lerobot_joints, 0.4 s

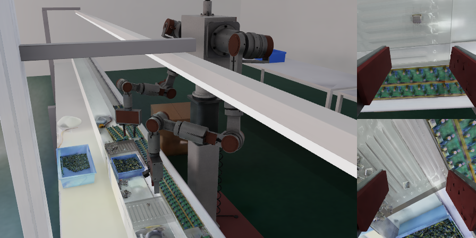R joints 109 -84 -98 -88 9 106 130, 360 -291 113, 0 1 -100, -85 52 0, 55. L joints -95 -79 132 -102 -12 98 -37, 389 319 100, 0 0 -100, -12 -99 0, 55. Torso joints 224. Base. Camera 757 1536 886, -34 -87 -34, -93 37 0
{"right_j1.pos": 108.6, "right_j2.pos": -84.0, "right_j3.pos": -98.3, "right_j4.pos": -88.5, "right_j5.pos": 9.1, "right_j6.pos": 105.8, "right_j7.pos": 130.2, "right_grip.pos": 65, "left_j1.pos": -95.3, "left_j2.pos": -79.0, "left_j3.pos": 132.0, "left_j4.pos": -101.7, "left_j5.pos": -11.8, "left_j6.pos": 98.3, "left_j7.pos": -36.7, "left_grip.pos": 65, "t1.pos": 224.0, "forward.pos": 0.0, "left.pos": 0.0, "turn_left.pos": 0.0}

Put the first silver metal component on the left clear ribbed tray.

{"done": true}
